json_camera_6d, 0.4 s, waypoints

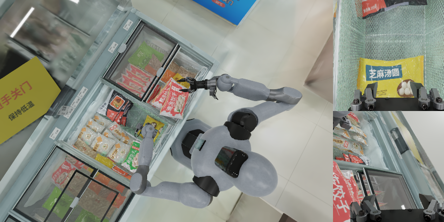R 83 -171 1100, -95 -1 32, -24 -64 -73, 80. L -182 149 1442, -18 0 98, 49 -86 10, 60. Camera 1627, 2 -10 -99
{"right": {"position": [0.083, -0.171, 1.100], "rotation": [-0.209, 0.770, -0.602, -0.243, -0.638, -0.731], "gripper": 0.080}, "left": {"position": [-0.182, 0.149, 1.442], "rotation": [-0.850, -0.504, -0.155, 0.495, -0.864, 0.095], "gripper": 0.060}}

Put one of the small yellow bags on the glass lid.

{"right": {"position": [0.010, -0.116, 1.116], "rotation": [0.048, 0.968, -0.248, -0.261, -0.227, -0.938], "gripper": 0.080}, "left": {"position": [-0.181, 0.158, 1.531], "rotation": [-0.857, -0.494, -0.145, 0.485, -0.869, 0.096], "gripper": 0.060}}
